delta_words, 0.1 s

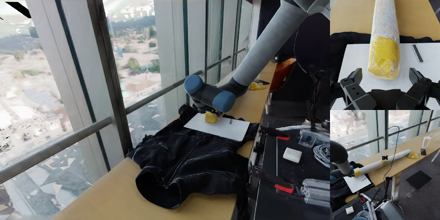R 206 387 773, 39 74 54, 81 0 -59, 85. Camera 474, -3 41 91, 100 8 0

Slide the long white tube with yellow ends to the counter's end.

R right 13 down 26 away 19 tipaway 0 open 1
